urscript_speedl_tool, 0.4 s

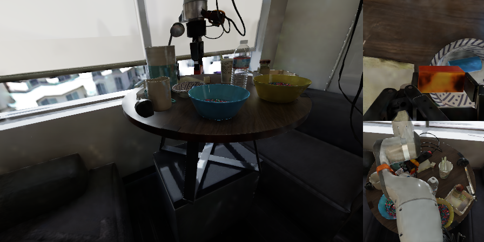R 69 97 658, 6 100 0, -30 2 -95, 59. Camera 202, -3 47 88, 100 6 0

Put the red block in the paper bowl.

speedl(in_tool([-0.061, 0.077, 0.019, 0.03, -0.01, -0.17]), a=5)
rq_move(198)
